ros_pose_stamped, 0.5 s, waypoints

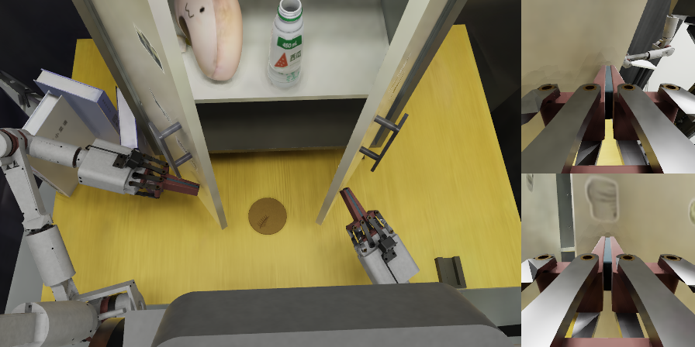R 313 -145 302, 80 49 35, 53 -85 -4, 0. L 329 148 330, -26 -95 -16, -94 20 29, 0. Camera 50 29 1076, 38 -1 -93, -3 -100 0
right_pose: {position: {x: 0.3131, y: -0.1448, z: 0.3018}, orientation: {x: -0.551, y: -0.141, z: -0.787, w: 0.240}}
right_gripper: {position: 0.0000}
left_pose: {position: {x: 0.3286, y: 0.1483, z: 0.3300}, orientation: {x: 0.548, y: -0.528, z: 0.314, w: 0.568}}
left_gripper: {position: 0.0000}

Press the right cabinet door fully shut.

right_pose: {position: {x: 0.3585, y: -0.0881, z: 0.3037}, orientation: {x: -0.547, y: -0.144, z: -0.788, w: 0.243}}
left_pose: {position: {x: 0.3702, y: 0.0928, z: 0.3295}, orientation: {x: 0.607, y: -0.406, z: 0.346, w: 0.589}}
